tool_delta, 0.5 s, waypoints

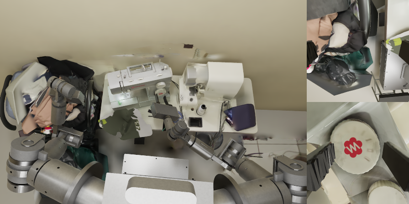R 58 1306 513, -19 36 91, -87 -49 1, 55. L -458 1252 452, 2 100 1, 99 -2 -14, 96. Camera 1458, 1 94 35, 100 -1 0

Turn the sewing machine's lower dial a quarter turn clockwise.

R495503512500500500499
